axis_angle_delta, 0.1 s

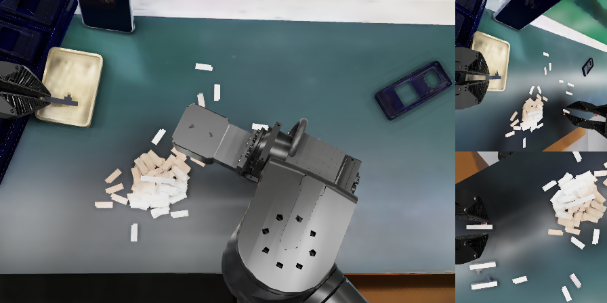R 249 -309 23, 0 0 -100, 91 -41 0, 17. L 369 -14 50, -2 -77 -64, -100 3 0, 5. Camera 156 -209 850, 18 -5 -98, 1 -100 5

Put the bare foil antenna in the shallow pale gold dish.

right position: 0.0 0.1 -0.8; rotation: 0.94 0.30 -0.12 0.2; gripper: 1.8
left position: -0.1 -0.3 -0.6; rotation: 0.89 -0.15 -0.42 0.1; gripper: 0.0
